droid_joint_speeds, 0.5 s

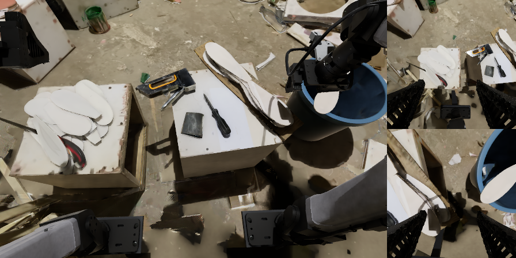R joints -17 103 79 -57 -5 -16, 350 -323 87, 16 3 -99, -2 -100 -4, 91. L joints 13 76 98 -84 7 10, 274 274 307, 47 -1 -88, 1 -100 1, 94. Camera 43 7 545, 39 -3 -92, -4 -100 2

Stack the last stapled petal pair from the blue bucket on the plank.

[-0.18, 0.20, 0.15, 0.05, 0.08, 0.26, 0.03, 0.00, 0.00, 0.00, 0.00, 0.00, 0.00, 0.00]
